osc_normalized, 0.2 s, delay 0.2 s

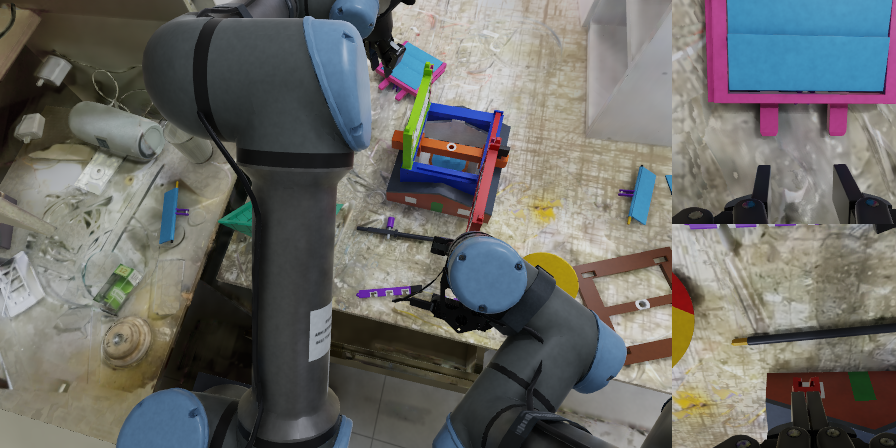R 371 -66 160, 42 -3 -90, 8 100 0, 2. L 797 172 101, 2 -8 -100, -48 -88 6, 34. Camera 91 7 885, 36 21 -91, 23 -96 -13

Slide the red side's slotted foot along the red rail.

[0.009, 0.001, -0.005, 0.000, 0.000, 0.000, 0.96, 0.018, 0.007, -0.020, 0.018, -0.015, -0.010, 0.22]
